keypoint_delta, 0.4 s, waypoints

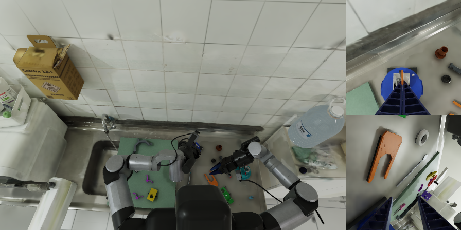R 204 1092 230, -72 63 -30, -32 -68 -66, 43. L 104 1009 365, 38 69 62, 84 1 -54, 3. Camera 1170, -1 88 48, 100 1 0

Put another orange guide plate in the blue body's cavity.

R500500500498497497501503503 L499523499496500502504500497
